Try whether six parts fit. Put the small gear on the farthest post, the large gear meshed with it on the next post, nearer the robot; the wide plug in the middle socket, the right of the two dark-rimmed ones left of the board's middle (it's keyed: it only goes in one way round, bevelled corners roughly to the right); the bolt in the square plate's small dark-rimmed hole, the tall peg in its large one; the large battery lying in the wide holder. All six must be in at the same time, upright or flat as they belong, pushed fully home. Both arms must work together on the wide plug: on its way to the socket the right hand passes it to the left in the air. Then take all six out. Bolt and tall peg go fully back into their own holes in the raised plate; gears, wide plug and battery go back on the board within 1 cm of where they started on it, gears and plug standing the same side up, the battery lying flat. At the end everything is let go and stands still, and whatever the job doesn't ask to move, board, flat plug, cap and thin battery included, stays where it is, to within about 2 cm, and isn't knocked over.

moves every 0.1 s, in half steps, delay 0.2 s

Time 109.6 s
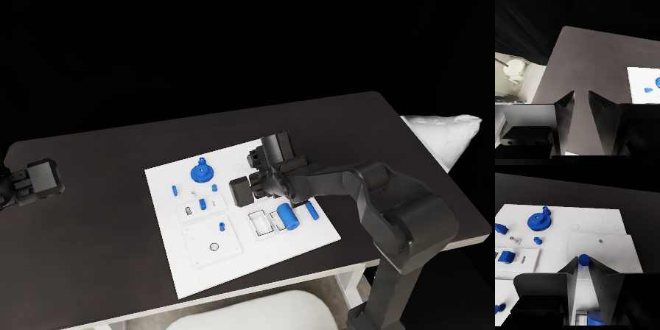C546 R505667397470571563591501541013 L391632355476582552590498543021

R501510498
R501506498
R501504498
hold
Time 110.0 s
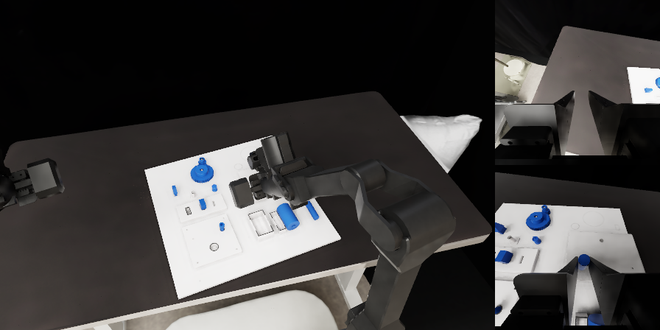C546 R505668397470571564591501541013 L391632355476582552590498543021

hold
R500508500
R499514502
R499514502
R502510501
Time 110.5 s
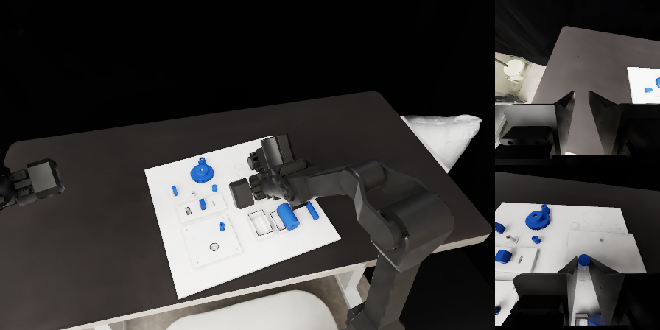C546 R505669397470571563591501541013 L391632355476582552590498543021

R502504501
hold
R500502500500500500514
R500502500500500500514
